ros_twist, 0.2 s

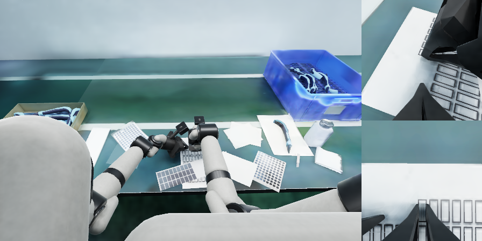R 561 -16 14, 48 3 -88, 5 -100 0, 8. L 552 38 13, 26 -74 -62, -92 -38 6, 0. Base. Camera 63 62 653, 72 0 -70, 0 -100 -1

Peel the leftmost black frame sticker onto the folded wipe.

right_twist: {linear: {x: 0.000, y: -0.006, z: 0.027}, angular: {x: 0.01, y: 0.02, z: -0.03}}
right_gripper: {position: 0.003}
left_twist: {linear: {x: 0.000, y: -0.001, z: -0.004}, angular: {x: 0.00, y: 0.00, z: 0.00}}
left_gripper: {position: 0.000}
cmd_vel: {linear: {x: 0.000, y: 0.000}, angular: {z: 0.00}}
